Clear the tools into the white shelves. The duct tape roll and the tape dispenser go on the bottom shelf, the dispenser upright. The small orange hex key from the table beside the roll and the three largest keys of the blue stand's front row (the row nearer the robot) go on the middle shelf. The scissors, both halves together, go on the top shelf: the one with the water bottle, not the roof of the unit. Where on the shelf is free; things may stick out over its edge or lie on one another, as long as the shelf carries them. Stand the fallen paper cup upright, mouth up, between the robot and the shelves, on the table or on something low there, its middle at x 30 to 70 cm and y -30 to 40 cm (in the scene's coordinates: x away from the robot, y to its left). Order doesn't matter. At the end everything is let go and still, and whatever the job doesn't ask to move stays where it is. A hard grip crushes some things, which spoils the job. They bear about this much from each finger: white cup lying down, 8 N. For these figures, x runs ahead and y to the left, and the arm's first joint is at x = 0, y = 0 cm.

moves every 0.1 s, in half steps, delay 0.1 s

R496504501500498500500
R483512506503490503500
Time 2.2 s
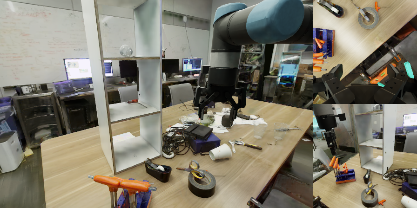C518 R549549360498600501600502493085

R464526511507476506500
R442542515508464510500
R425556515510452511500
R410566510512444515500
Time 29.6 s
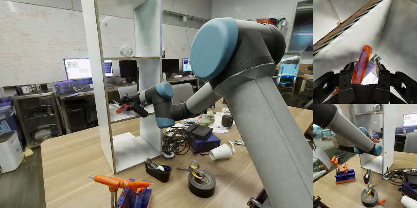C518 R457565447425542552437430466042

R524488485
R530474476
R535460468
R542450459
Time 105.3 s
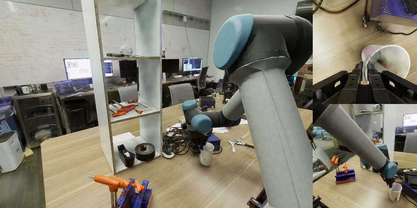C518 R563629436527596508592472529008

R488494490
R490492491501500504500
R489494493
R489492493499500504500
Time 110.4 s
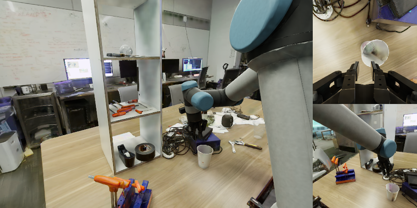C518 R557605433522597506593478529024

hold
hold
hold
hold
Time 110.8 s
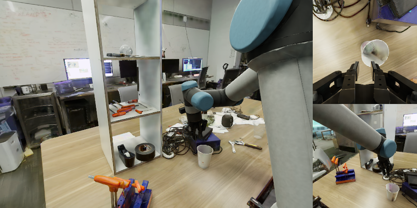C518 R557605433522597506593478529024

done
